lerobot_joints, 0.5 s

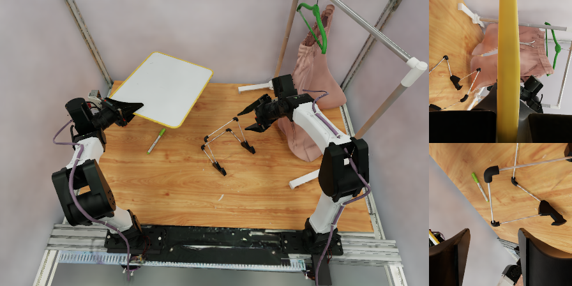R joints 17 104 86 -38 -26 70, 396 -77 193, 37 57 -74, -57 -49 -66, 50. L joints 24 85 51 18 58 -74, 396 305 267, 82 -56 -13, 8 -11 99, 3. Camera -184 13 963, 53 2 -85, 3 -100 -1
{"right_j1.pos": 16.6, "right_j2.pos": 103.6, "right_j3.pos": 86.3, "right_j4.pos": -38.2, "right_j5.pos": -26.1, "right_j6.pos": 69.9, "right_grip.pos": 57, "left_j1.pos": 24.0, "left_j2.pos": 84.8, "left_j3.pos": 51.2, "left_j4.pos": 17.9, "left_j5.pos": 58.3, "left_j6.pos": -74.1, "left_grip.pos": 3}

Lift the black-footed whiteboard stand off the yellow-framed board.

{"right_j1.pos": 18.0, "right_j2.pos": 105.8, "right_j3.pos": 86.8, "right_j4.pos": -36.8, "right_j5.pos": -26.5, "right_j6.pos": 72.0, "right_grip.pos": 56, "left_j1.pos": 26.9, "left_j2.pos": 89.3, "left_j3.pos": 48.3, "left_j4.pos": 23.3, "left_j5.pos": 56.9, "left_j6.pos": -76.7, "left_grip.pos": 0}
